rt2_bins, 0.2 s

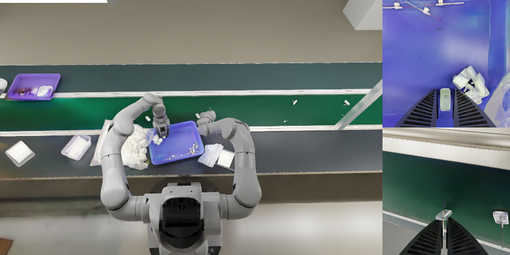R 766 -189 25, 77 -21 -61, 4 96 -28, 7. L 572 135 22, 0 0 -100, -22 98 0, 29. Camera -183 -16 1326, 53 -2 -85, -2 -100 1

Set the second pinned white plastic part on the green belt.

0 128 129 128 128 127 129 197 128 128 126 128 128 128 192
